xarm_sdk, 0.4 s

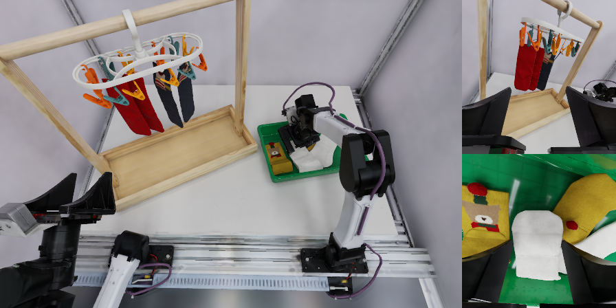R 409 -234 35, 30 8 -95, 42 -90 6, 77. L 94 315 404, 95 0 33, -10 -95 29, 87. Camera -121 8 864, 51 2 -86, 2 -100 -1
right.set_servo_cartesian([408.7, -233.6, 35.4, 176.6, -17.9, 26.0])
right.set_gripper_position(754)
left.set_servo_cartesian([93.7, 314.6, 404.4, 42.0, -64.0, 134.9])
left.set_gripper_position(850)

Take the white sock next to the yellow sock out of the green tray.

right.set_servo_cartesian([390.1, -237.7, 112.4, 179.7, -36.0, 24.4])
right.set_gripper_position(704)
left.set_servo_cartesian([93.6, 314.6, 404.5, 41.9, -64.0, 135.0])
